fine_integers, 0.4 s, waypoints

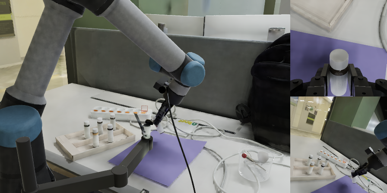R 544 -93 108, -7 47 -88, 98 18 2, 22. Camera -352 -606 566, 79 51 -33, 54 -84 0
54384,-9277,10783,-17513,-21078,-4562,2151

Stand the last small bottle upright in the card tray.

52272,-2310,9783,-15904,-19209,-6396,10
